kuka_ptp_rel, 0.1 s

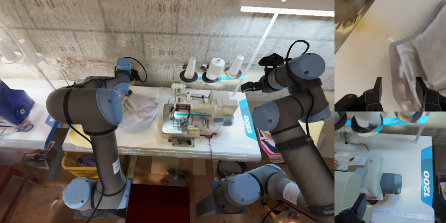R joints -72 -54 -112 -77 81 15, 372 -409 427, 48 0 -88, 1 -100 1, 87. L joints -91 -118 -98 -43 99 49, 658 253 83, 18 16 -97, -74 -63 -25, 48. Camera -145 7 1018, 56 -4 -82, -3 -100 3

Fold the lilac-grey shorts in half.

L: PTP_REL {A1 0.00, A2 -0.13, A3 -0.02, A4 0.15, A5 0.00, A6 0.00}
L: GRIP(48.2)
